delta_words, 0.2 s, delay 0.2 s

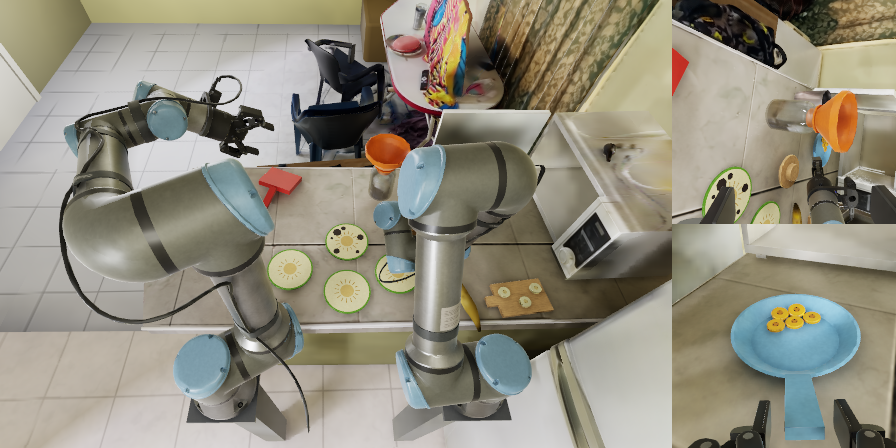R 373 946 683, 77 53 36, 42 0 -91, 46. L -181 693 757, 79 57 22, 55 -82 16, 87. Camera 997, 1 82 57, 100 -1 0

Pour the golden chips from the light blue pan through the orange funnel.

R right 4 down 3 away 2 tipaway 0 open 1 L right 0 tipaway 0 open 1
